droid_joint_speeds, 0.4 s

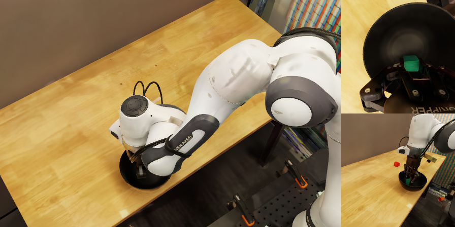R joints 19 27 18 -126 -15 151 -17, 439 340 40, -1 1 -100, -90 43 1, 32. Camera -84 556 1181, 48 -29 -83, -52 -86 0

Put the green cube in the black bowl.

[0.01, 0.02, -0.01, 0.00, -0.01, 0.02, 0.01, 1.00]
